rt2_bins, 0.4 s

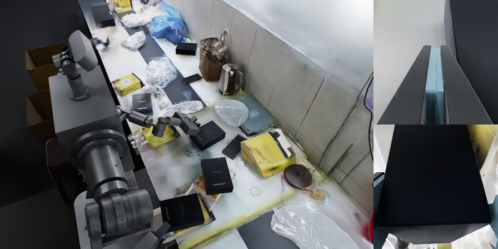R 125 -314 87, 90 44 -7, -6 -3 -100, 50. L 516 173 55, 78 11 -62, 14 -99 -1, 0. Camera 57 -671 1106, 28 61 -74, 91 -42 -1

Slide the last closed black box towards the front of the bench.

0 128 128 128 127 128 128 133 167 122 149 113 125 112 255
